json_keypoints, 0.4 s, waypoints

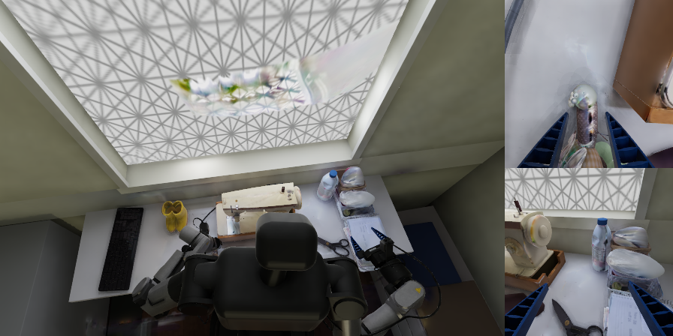R 242 -407 260, 88 39 -28, 40 -92 -2, 101. L 225 262 25, 13 -12 -98, 33 -93 16, 45. Camera -143 34 1422, 52 3 -85, 3 -100 -2
{"right": {"points": [137.1, -454.4, 294.5, 217.8, -352.1, 261.4, 266.5, -462.8, 259.3]}, "left": {"points": [209.1, 276.2, 143.0, 235.4, 231.8, 29.9, 214.0, 292.1, 19.8]}}

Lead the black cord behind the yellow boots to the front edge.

{"left": {"points": [212.5, 279.4, 170.6, 238.6, 235.2, 57.5, 217.1, 295.4, 47.5]}}
